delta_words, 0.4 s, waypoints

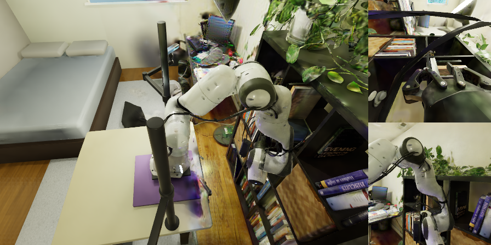R 464 787 697, 36 -5 93, -4 -100 -4, 55. Camera 1156, 0 72 69, 100 0 0

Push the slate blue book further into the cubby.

R right 40 up 30 tipnear 2 ccw 1 tipleft 1 close 1
